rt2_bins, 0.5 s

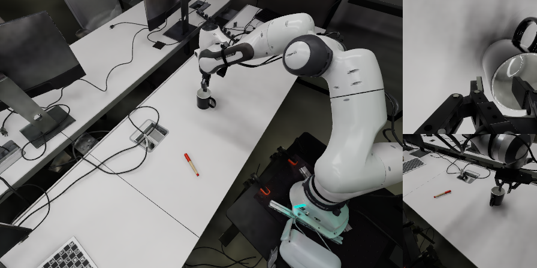R 718 -107 105, -1 4 -100, -51 86 4, 40. Camera 138 455 929, 39 -35 -85, -67 -74 0

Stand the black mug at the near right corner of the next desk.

0 128 128 119 127 128 128 139
